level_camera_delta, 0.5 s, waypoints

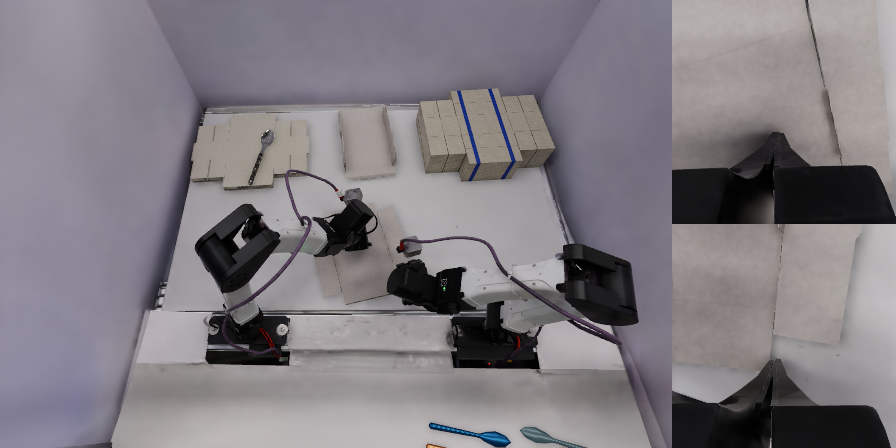R 144 946 307, -24 78 58, 95 5 32, 0. L 48 945 442, 36 77 52, 92 -39 -6, 0. Camera 964, -3 88 46, 100 4 0

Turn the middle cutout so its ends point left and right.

R502499499500500500500 L495505496498501503500
